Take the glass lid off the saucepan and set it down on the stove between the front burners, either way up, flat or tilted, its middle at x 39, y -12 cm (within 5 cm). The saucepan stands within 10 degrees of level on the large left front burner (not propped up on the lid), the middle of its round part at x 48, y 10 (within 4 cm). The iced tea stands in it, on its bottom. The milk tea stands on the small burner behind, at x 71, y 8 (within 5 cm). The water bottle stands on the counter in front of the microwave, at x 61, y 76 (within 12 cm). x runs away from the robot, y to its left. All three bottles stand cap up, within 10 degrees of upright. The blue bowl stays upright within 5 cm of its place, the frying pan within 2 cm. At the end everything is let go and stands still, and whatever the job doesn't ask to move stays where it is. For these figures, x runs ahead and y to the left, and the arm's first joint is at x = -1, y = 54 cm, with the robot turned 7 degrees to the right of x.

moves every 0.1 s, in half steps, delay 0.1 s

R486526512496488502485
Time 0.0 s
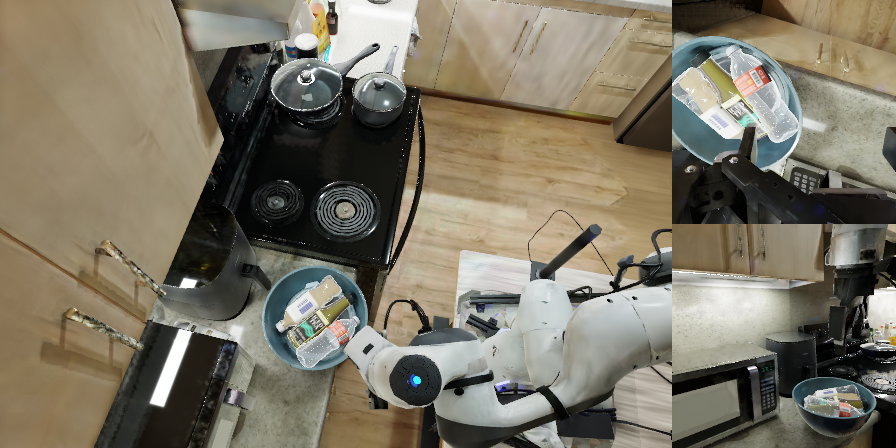C564 R519753282488597521500521402087e646679290

R470552524493476504485
R448594547489458506487
R434626565486446509500
R429648576486438512500
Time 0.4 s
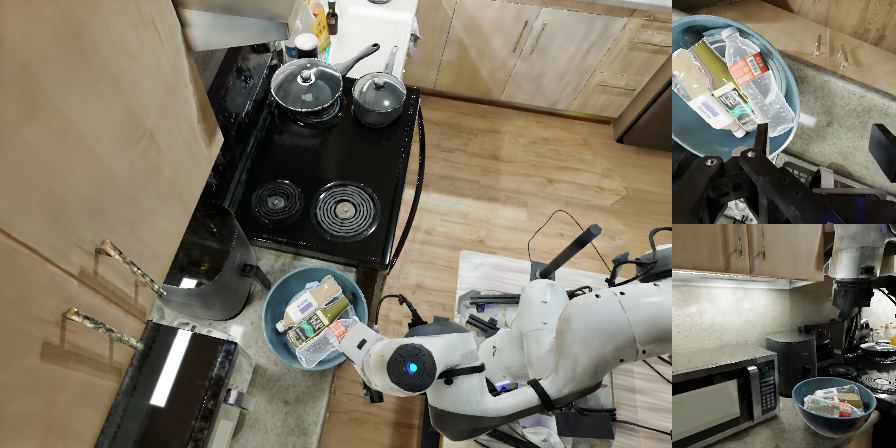C564 R514760285483597517511519402072e643678291

R429656579488436516500
R435654579492436520500
R439648577496438521500
R451622564498450520500
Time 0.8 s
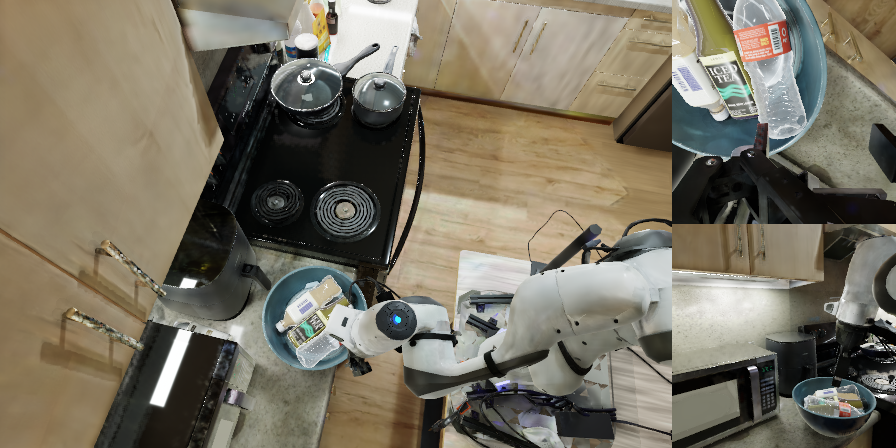C564 R504782298472596504540516410072e632676297

R459596552501460517500
R471554531502474513500
R482524513502484507500
R489502503502490504500
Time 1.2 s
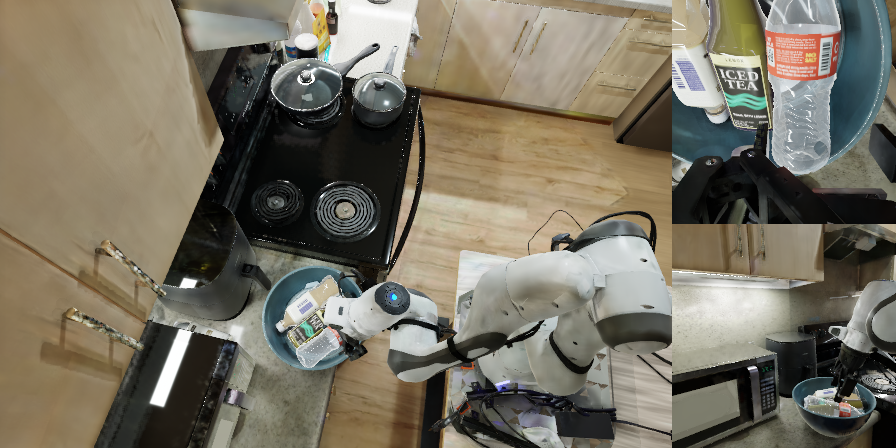C564 R499798306465594498554519418072e619675301

R493492499502494504500
R492490500
R493490502
R496492502
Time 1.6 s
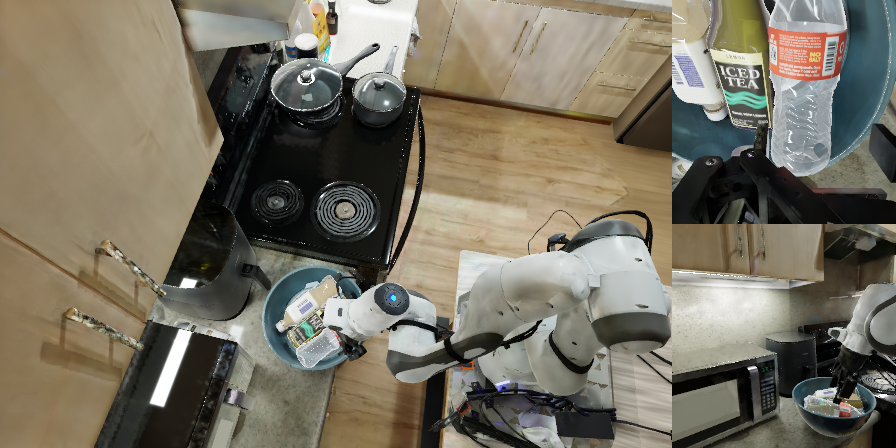C564 R498798306464593498556520419072e617675301

R497494503
R499496501
hold
hold
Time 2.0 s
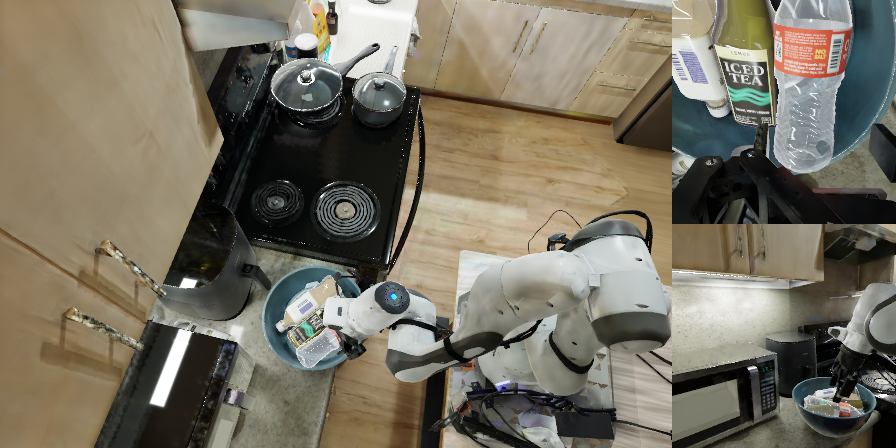C564 R498797306463593498556520420072e617675301

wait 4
R492530500
R482558502
R473580502
R469594504
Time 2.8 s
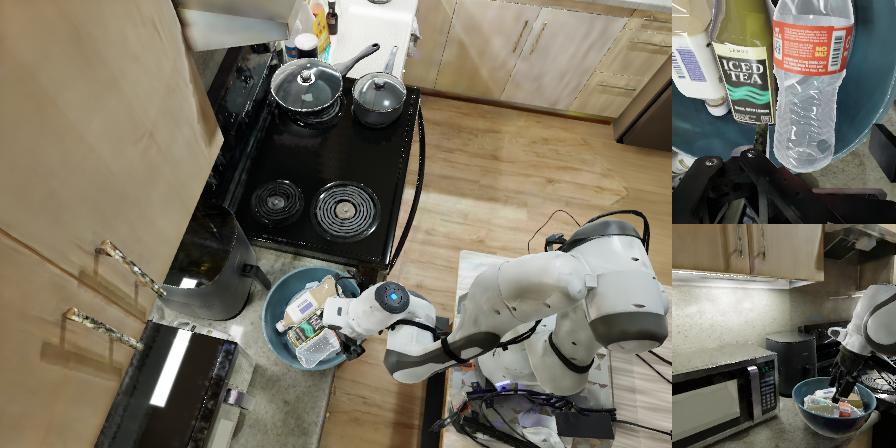C564 R497799306462592497556520420072e615676301

R466592504
R462584506
R466558504
R473538505
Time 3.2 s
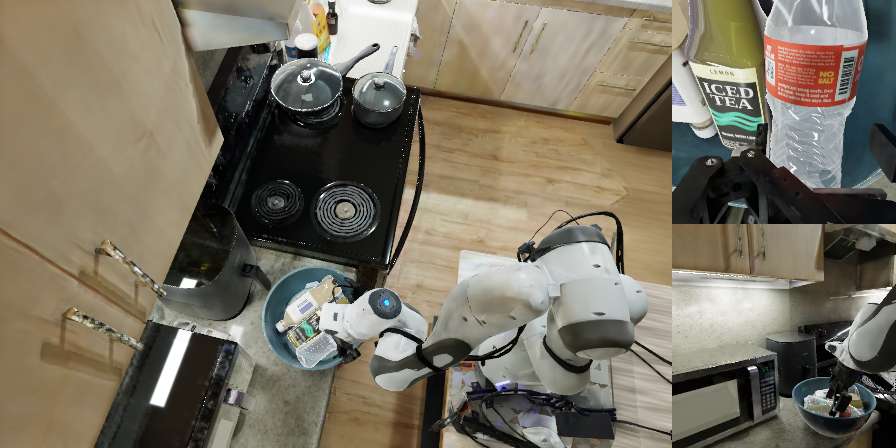C564 R494812306463593497556520419072e603678299

R480520501
R486510500
R489506498
R491508497
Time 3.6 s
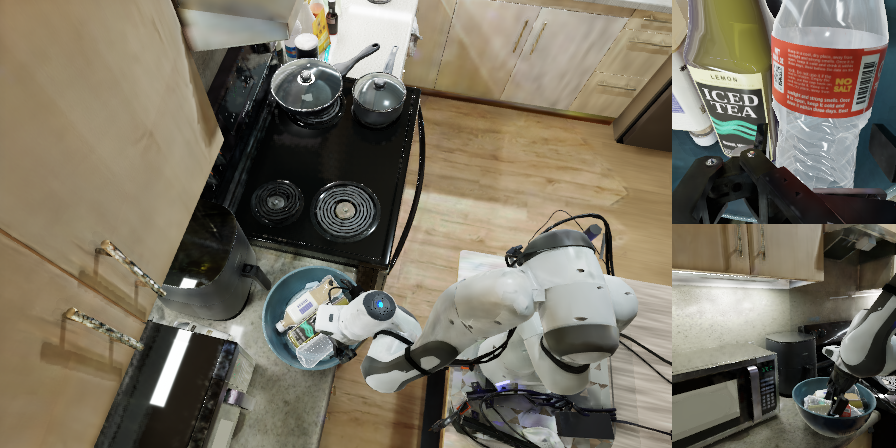C564 R492813306463593497556520420072e598679298

R493508499501498499460
R494508500501498499460
R497506503501500499460
R499504504500500500460
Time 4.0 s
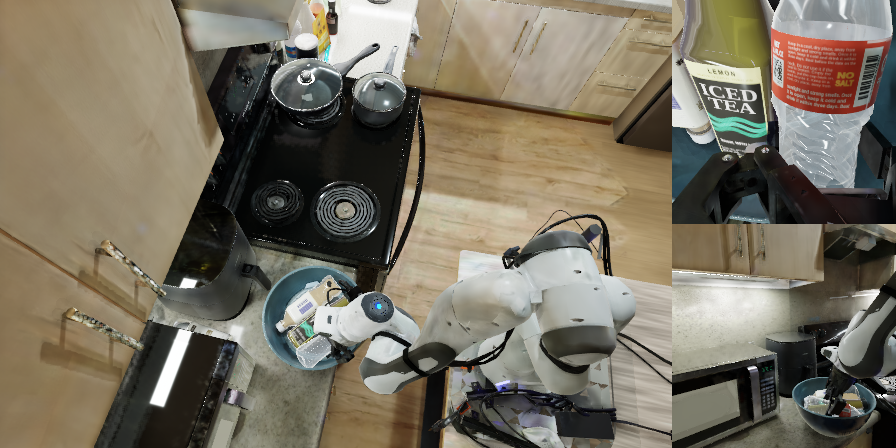C564 R491814306463593497557520420049e597679298

R500502503500500500460
R500500503500500500460
R500500503500500500460
hold
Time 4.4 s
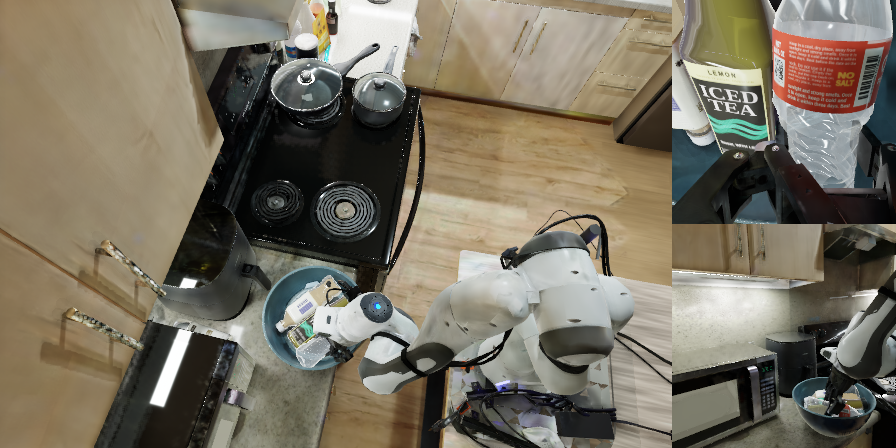C564 R491815306463593497557520420048e597679298

R501466501
R501434501501498499490
R497396494506494497490
R497362489510490495490
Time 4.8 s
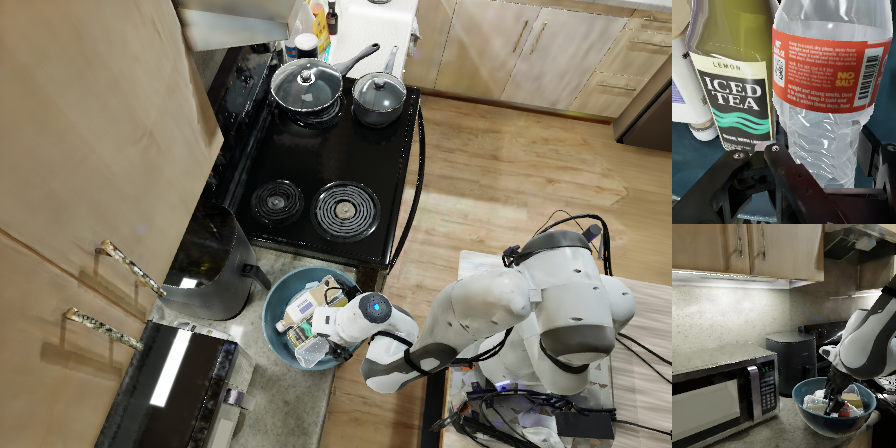C564 R490812306464593498559521422048e599679299

R485378469522480491490
R478410450534472488490
R471454432543466483490
R461488422549462480490
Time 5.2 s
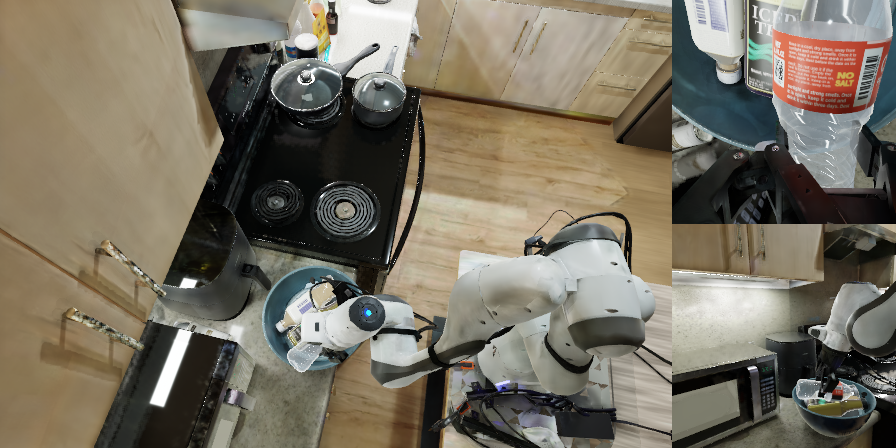C564 R486796301466594505569529434048e607677300

R455508425552462480490
R447516431554462480490
R447518440558462485490
R449516444560464488490
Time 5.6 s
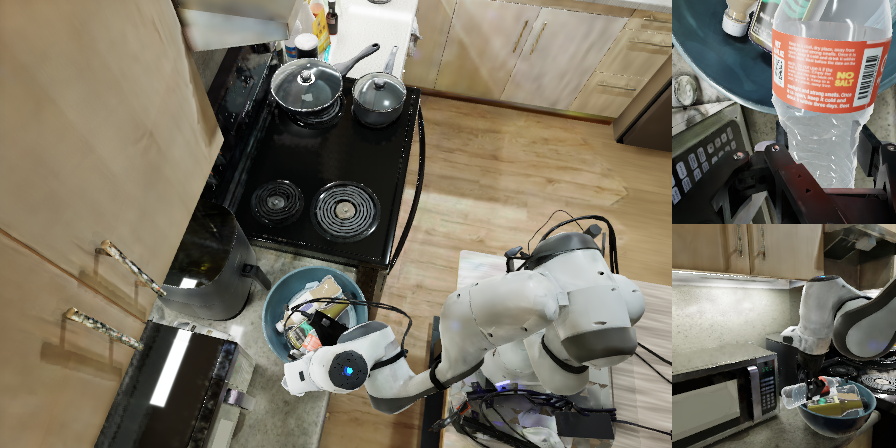C564 R481795289471593522585535461048e601678296

R454514449562464492490
R459512450562466495490
R465510456564466499490
R467510459565466503490
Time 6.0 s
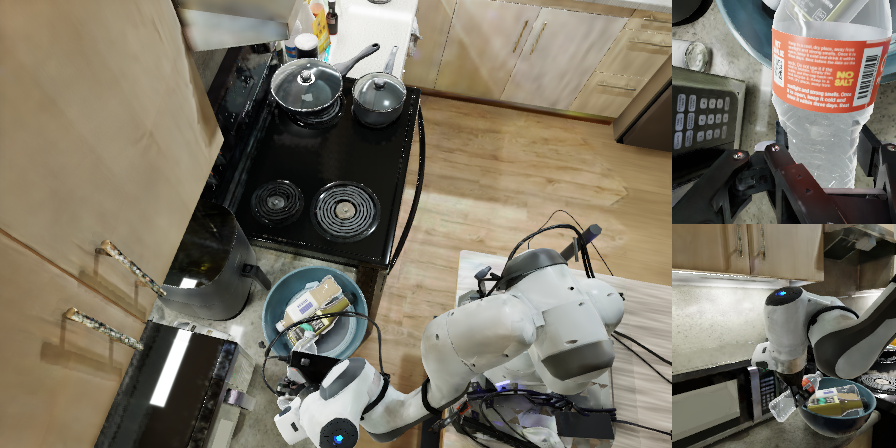C564 R476799280469585542592537493048e591682291

R470510461565466506490
R473508464565468509490
R475508465564468511490
R478506465564466513490
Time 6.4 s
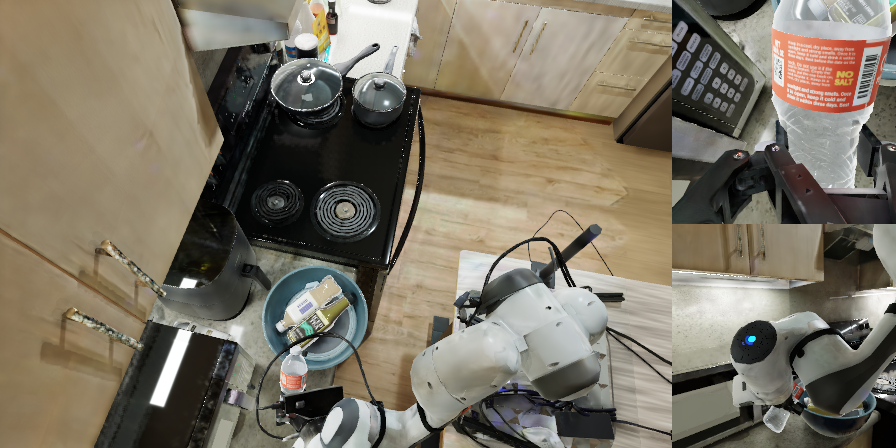C564 R473802274458569559591534524048e584687284

R479506467563466515490
R480504465563464515490
R482504464563464515490
R482502461563464518490
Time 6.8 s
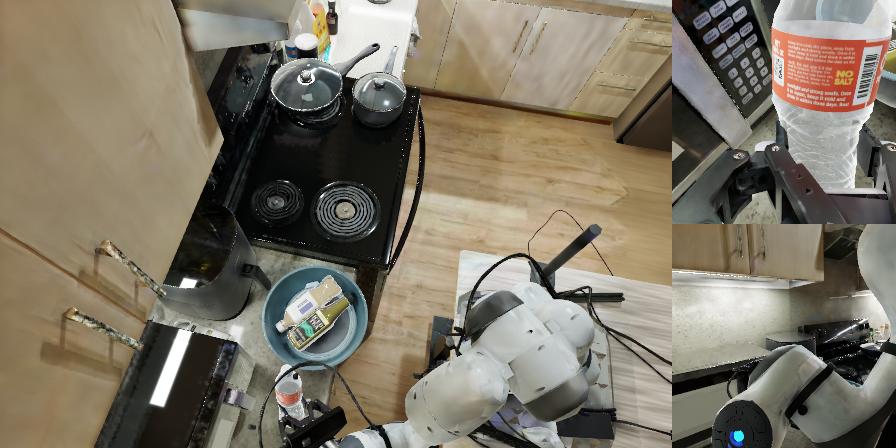C564 R471805270444547568583524551048e579692276

R482502461563462518490
R482502461560462518490
R485518467553466517490
R488534472544472514490
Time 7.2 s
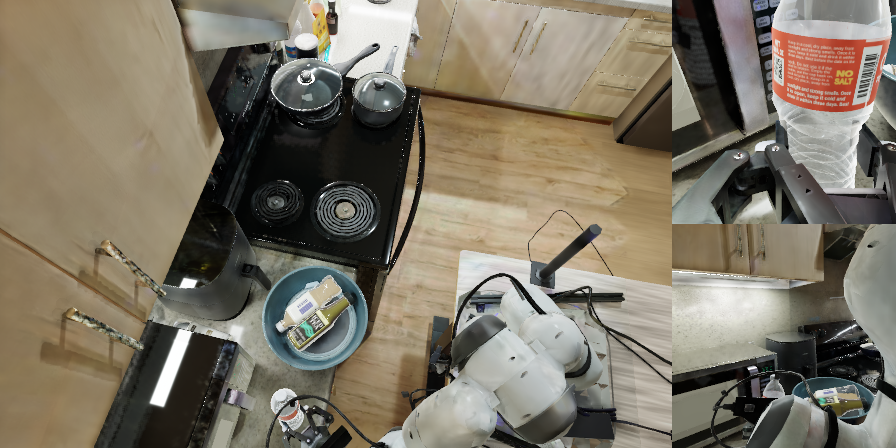C564 R470808265429524567570508571048e575699268

R491546481529480513490
R488552486516488512490
R487540488508492512490
R484528488502494513490
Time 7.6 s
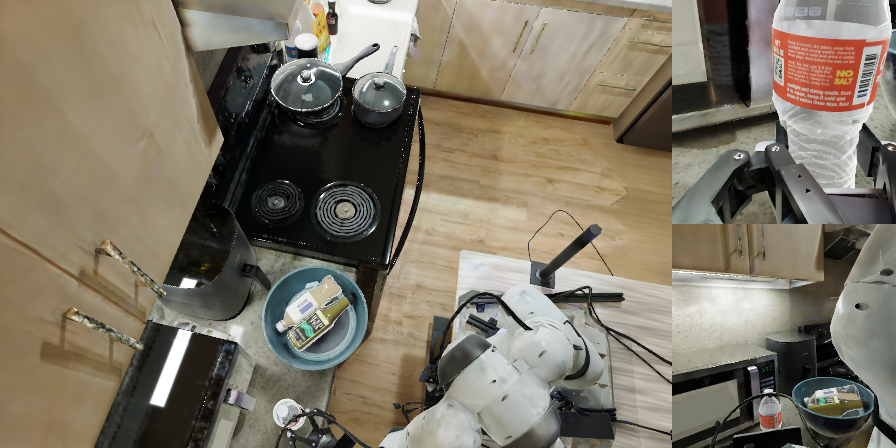C564 R470818263424514563563496577048e570707262

R484516488500496514490
R485512486499496513490
R487504488499496513490
R490504488498494511490
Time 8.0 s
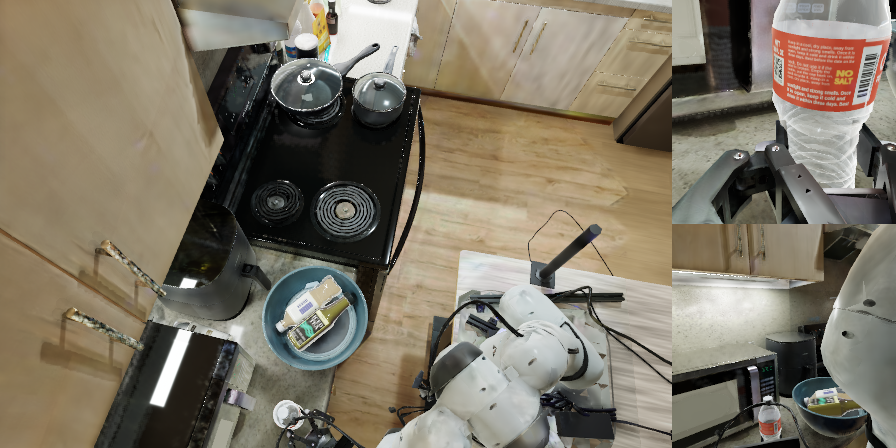C564 R469822263424511564564496577048e568711260

R491504489497494509490
R494504489497494509490
R494504489497494509490
R494504489497494509490
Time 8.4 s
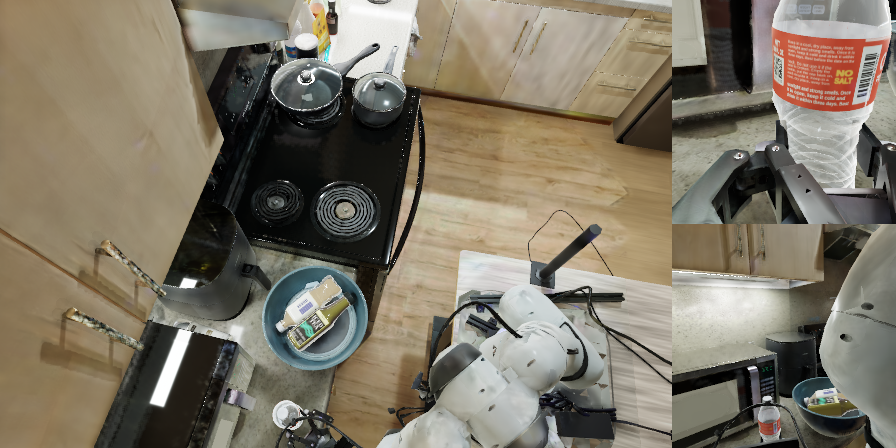C564 R469822263423511563563496577048e567712260

R494504489496496507490
R495504490497496506490
R497504492
R498504493
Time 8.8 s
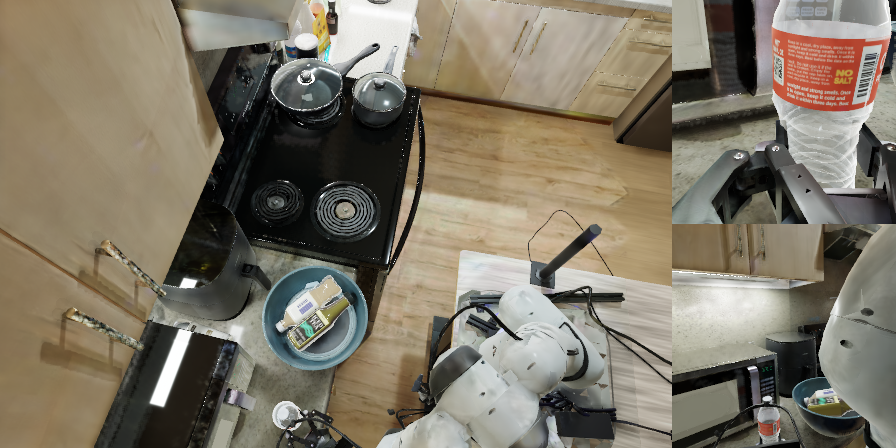C564 R469822263422509562563498578048e567712259

R498504493
R498504493
R500504497500500500526
R503502503501500499526
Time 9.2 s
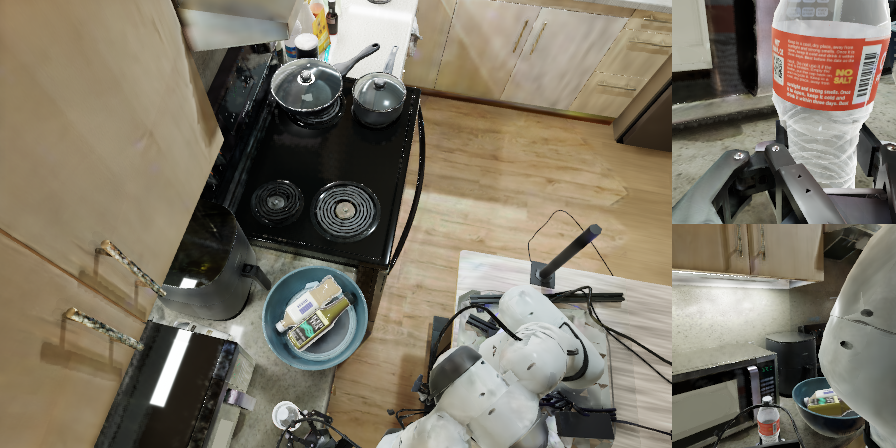C564 R468822263422509562562498578048e567712259

R503502503501500499526
R501500501501500499518
R525488479500500500522
R547480459499500501514
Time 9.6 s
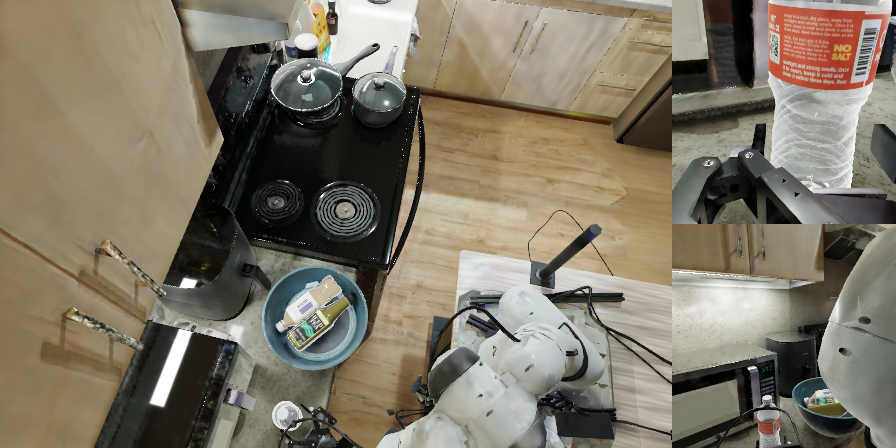C564 R469825263422509562562497578075e567713258

R581474431499502501513
R609466416
R630452425497506500478
R642440441497508497478
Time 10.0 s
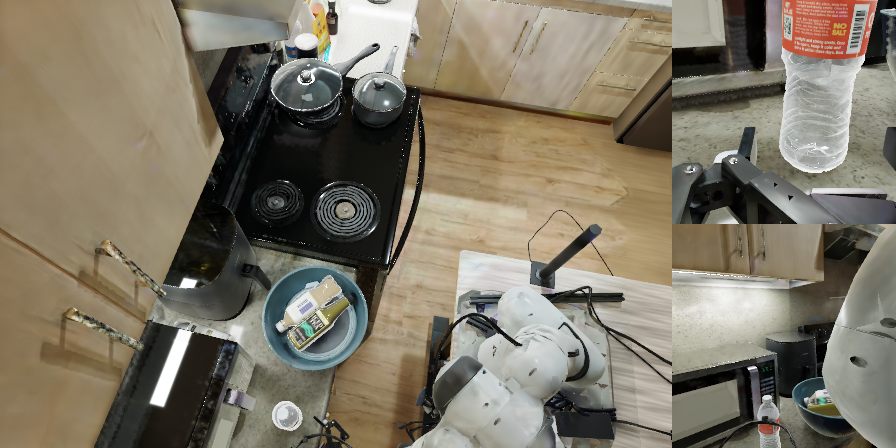C564 R479825253422511562562497578086e570713255

R633416512490520490481
R621396572482528484492
R599382628478536480500
R586378660474538475500
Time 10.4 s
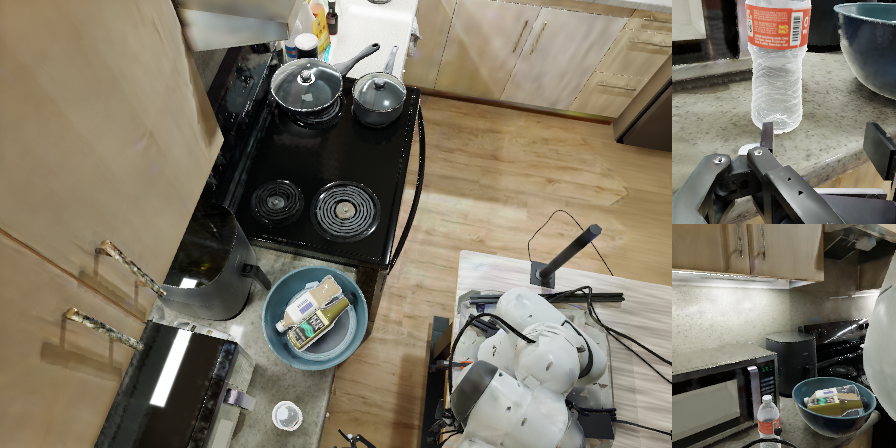C564 R497820250429517568569498572066e578705256

R570392672467546477500
R561406675462552479500
R548426665461556486500
R536442654461558489500
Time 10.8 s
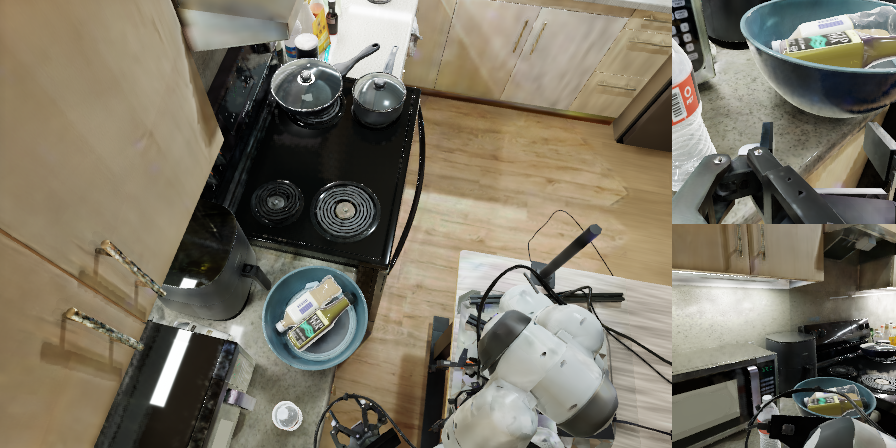C564 R505807273451534580585500552066e587689272

R525458643463560493500
R517468634463562496500
R510474624465562497500
R501478616465562500500
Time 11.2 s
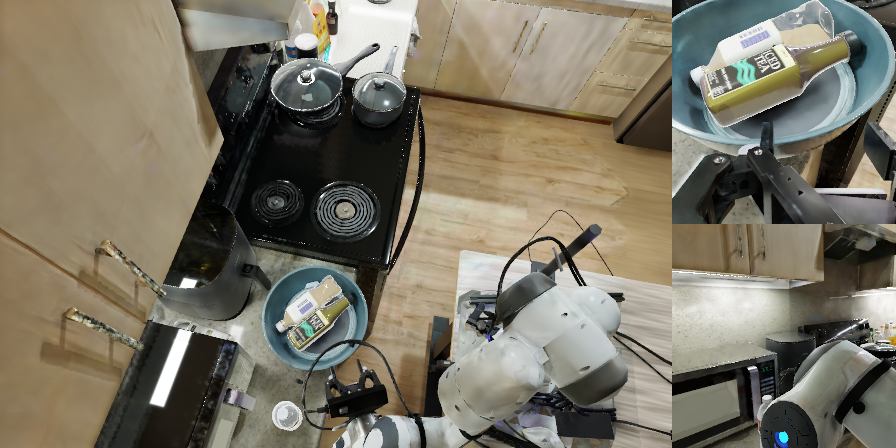C564 R507803295479549584598505521066e592683283

R492480608465564500500
R488484604465564503500
R485486601465564503500
R479492598466564504500
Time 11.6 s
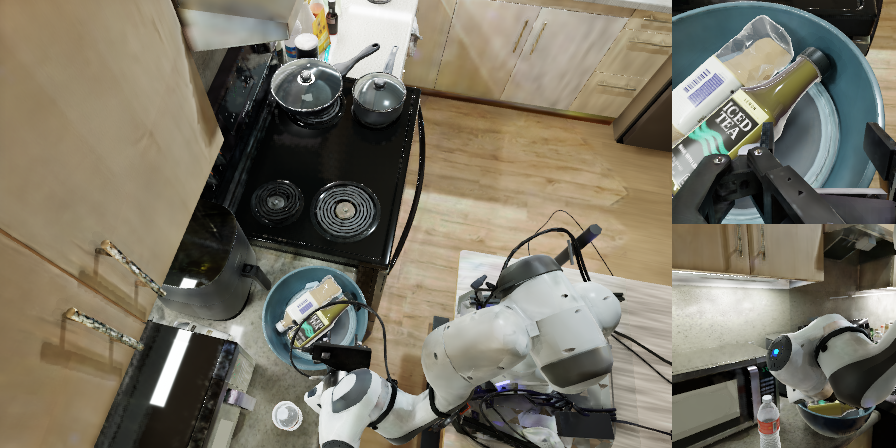C564 R506801313506563578599507486066e590683290

R476498596466564504500
R471502593468564503500
R466504592468564503500
R465502590469564504500
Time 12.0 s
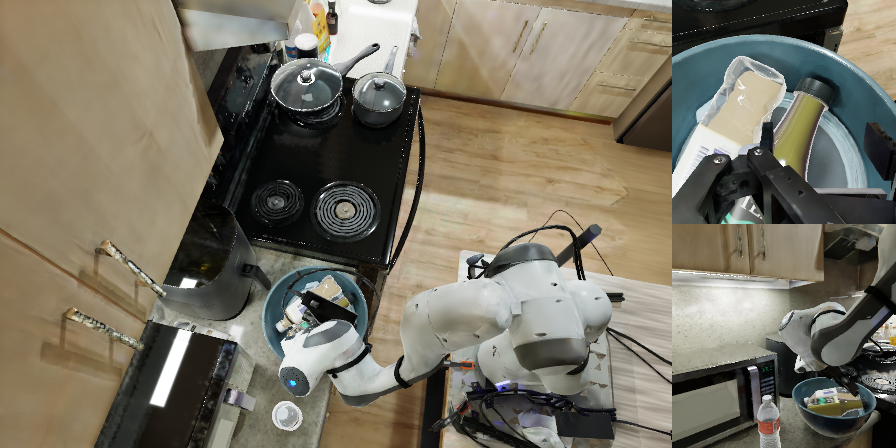C564 R503801329528575561588506452066e585685296

R469500586470562502500
R470496579472558501500
R475494559476546499500
R479492540480534498500
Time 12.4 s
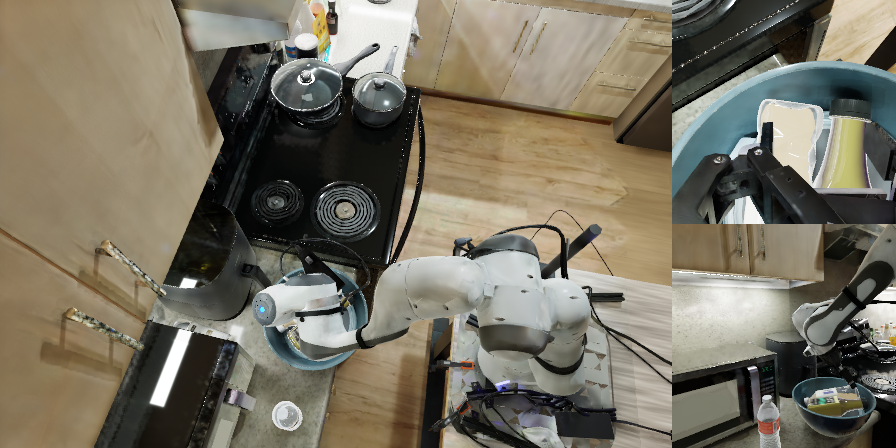C564 R498802346541584536565500424066e576690302

R486492515487520496500
R493490496491510495500
R500488486493504496500
R502486483493502496500
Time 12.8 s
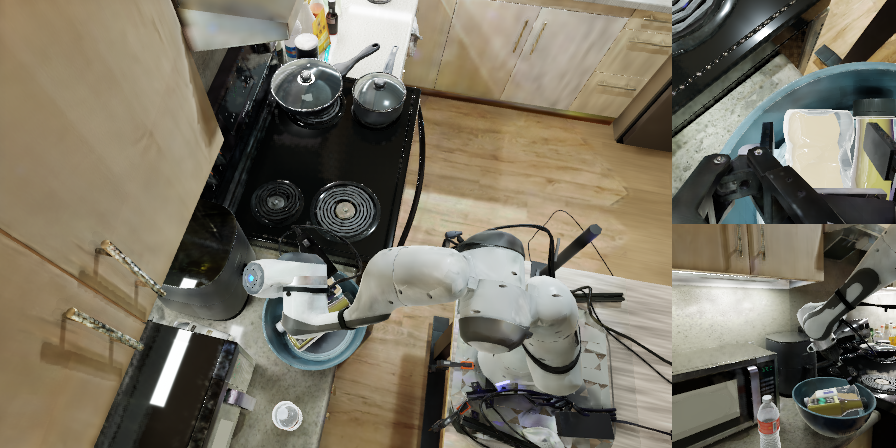C564 R496803350544585530559498419066e572693305

R505482486494500497500
R505482486494500497500
R505484489
R505488491
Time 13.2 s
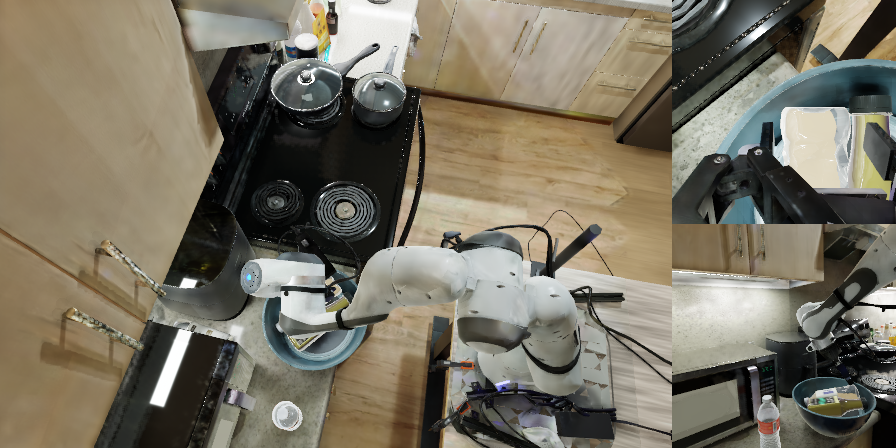C564 R496802349545585528558496419066e572694305

R505492494
R506494497
R504496498
R504498498
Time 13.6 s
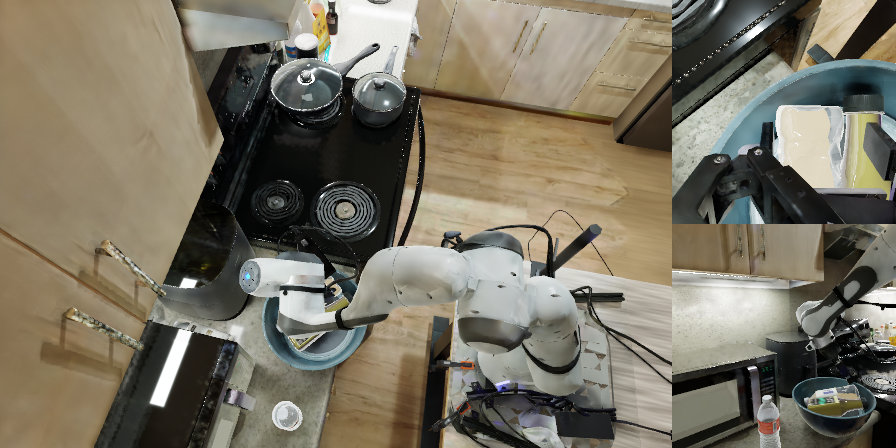C564 R496801348545585527559495419066e572693305

R504500498
R504502498
R506502500
R506502500
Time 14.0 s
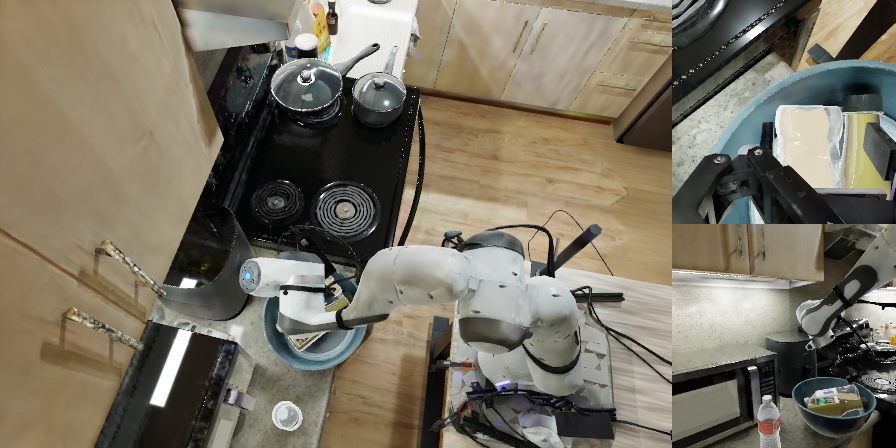C564 R496801348545585527559495419066e572693305

hold
hold
hold
hold
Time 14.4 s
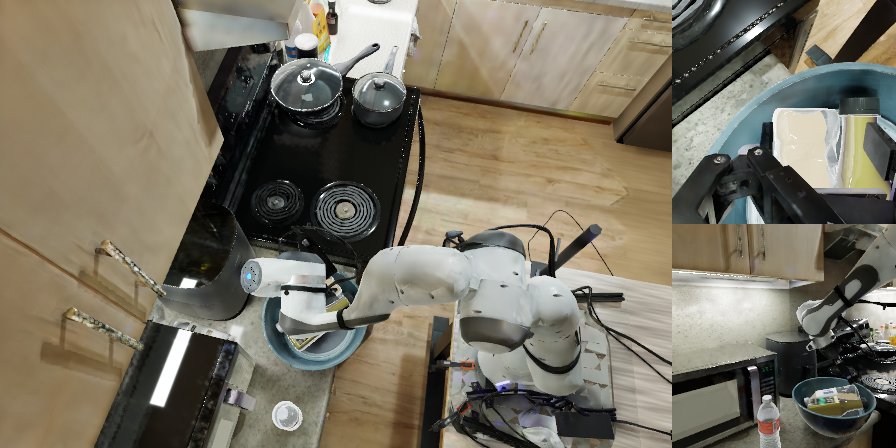C564 R497801348546585527558494419066e572693305

R496502502
R496502502
R496502502
R496502502
R496502502
R487534493
R480566487500500500500
R477590481
R475604480
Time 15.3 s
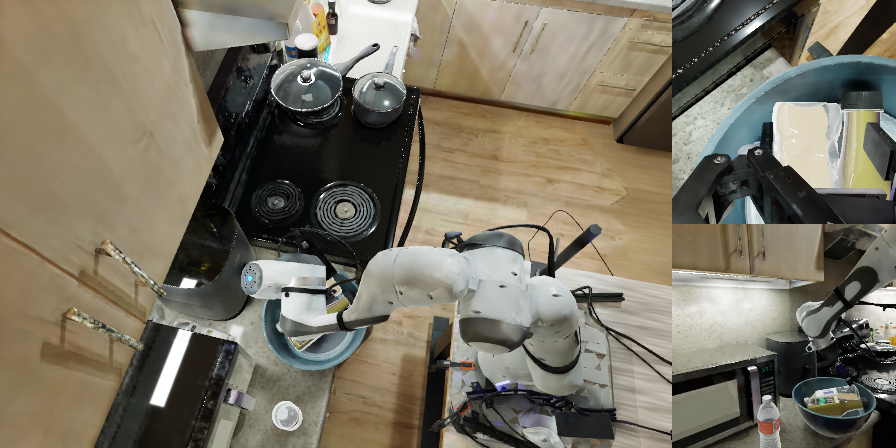C564 R496804346544585527560495420066e571694305

R475600482
R475588485
R478558491
R480532495
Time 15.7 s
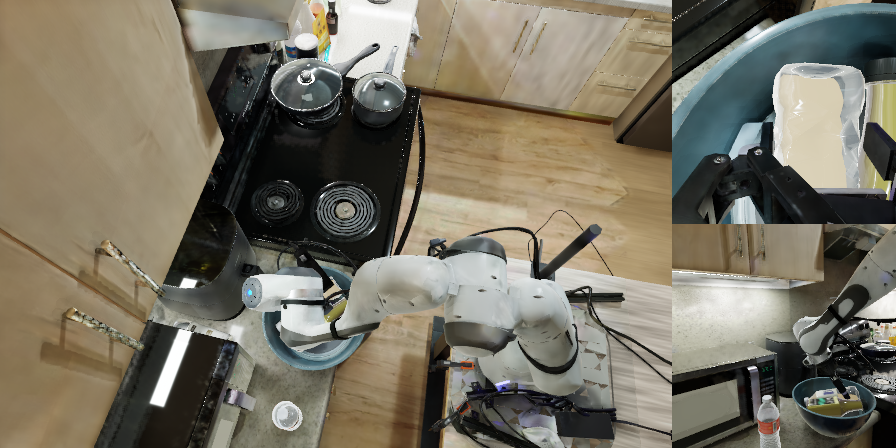C564 R495818344545585527560494420066e566699305

R482516499
R483508501
R486506500
R490506502
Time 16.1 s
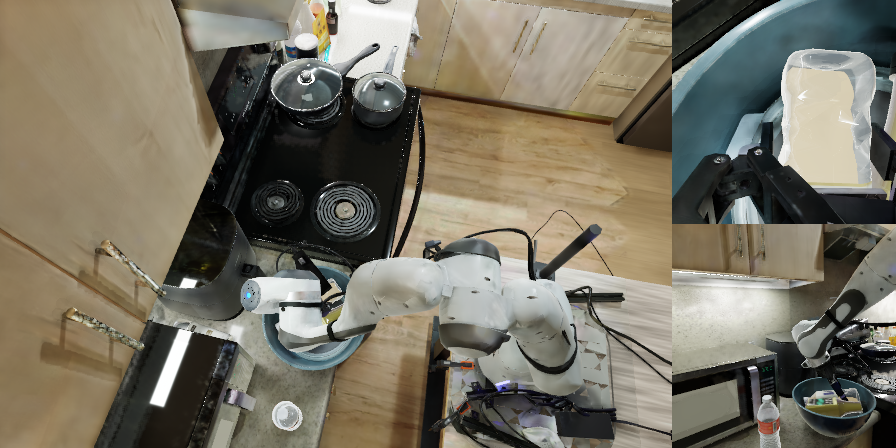C564 R493820343545585527559494420066e564701305

R496504502500502497460
R499504501500502497460
R500502503500500497460
R502502504500500500460
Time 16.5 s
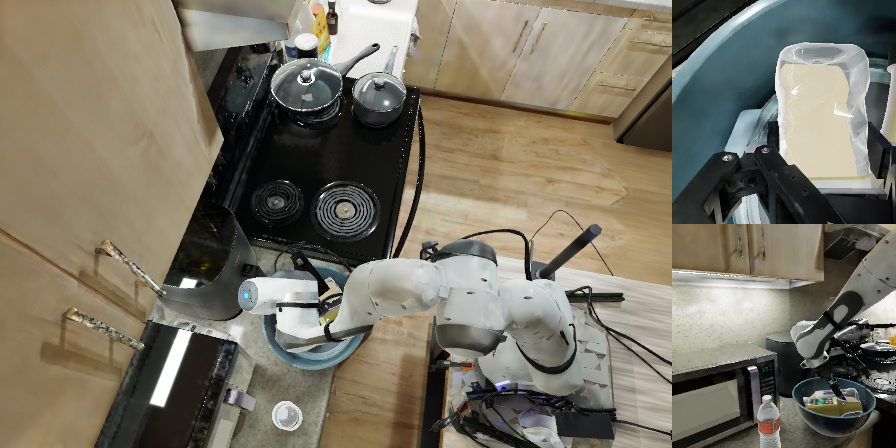C564 R492820343546585527558494419058e563702305

R502502504500500500460
R502502504500500500460
R502502504
R502502504
R502502504
R502502504
R502502504
R502502504
R502470504
R502438504499500501490
R502396504497502503490
